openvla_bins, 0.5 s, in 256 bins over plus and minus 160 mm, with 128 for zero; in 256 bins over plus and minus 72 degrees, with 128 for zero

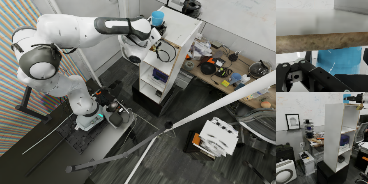R 121 -444 799, 40 -81 42, -92 -35 19, 88. Camera 849, 0 -46 -89

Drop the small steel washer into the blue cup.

101 180 99 127 127 128 254
